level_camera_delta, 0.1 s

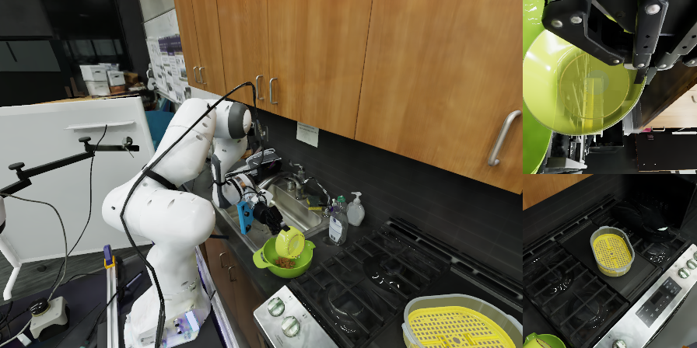R 65 599 711, 59 -7 -81, -6 -100 5, 3. Camera 912, -2 46 89, 100 4 0

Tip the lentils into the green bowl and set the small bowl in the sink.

R501494499505499505497
